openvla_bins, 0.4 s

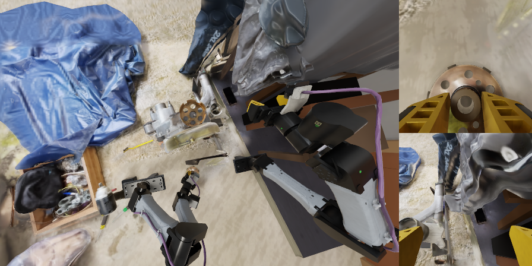R 229 -110 382, -21 -77 60, 98 -20 9, 93. L -50 293 798, 29 -46 84, 84 55 1, 31. Camera 855, 9 -10 -99

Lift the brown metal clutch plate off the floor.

128 128 128 128 128 128 255 128 128 128 128 128 128 0
